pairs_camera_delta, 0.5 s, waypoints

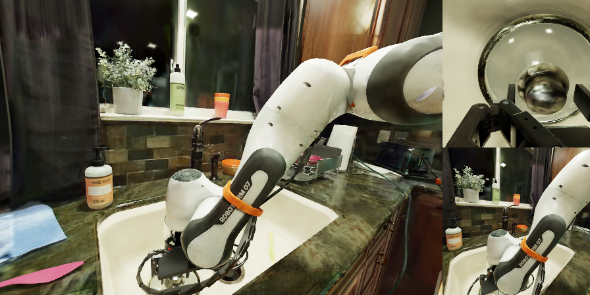R -137 383 527, -16 93 32, -92 -2 -38, 68. Camera 309, 7 -98 -19

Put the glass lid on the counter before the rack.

position x=+3 y=-2 z=-1 rotation rx=+0.0 ry=+0.2 rz=-0.3 grip=-66
